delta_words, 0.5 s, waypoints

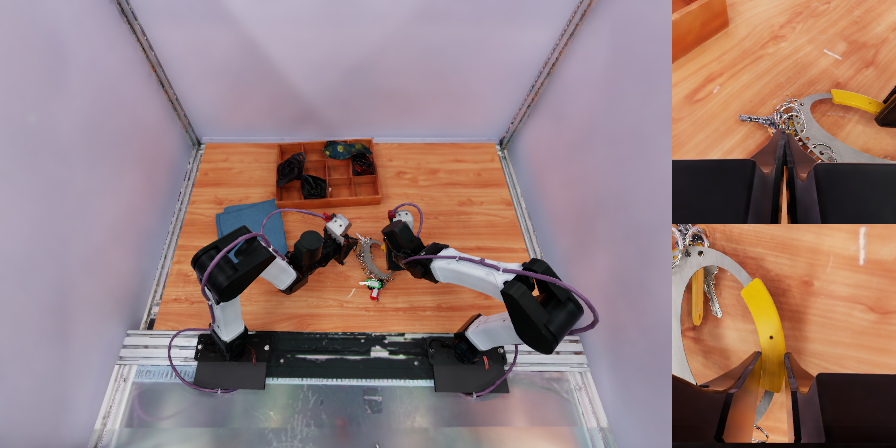R 152 906 415, -14 79 60, 99 6 16, 18. L 42 878 459, 75 21 62, 65 -13 -75, 2. Camera 944, -1 86 51, 100 1 0

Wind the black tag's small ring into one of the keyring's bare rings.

R left 1 down 1 tipnear 2 tipleft 2 close 18 L right 2 up 1 away 2 tipaway 1 cw 3 tipright 1 close 2
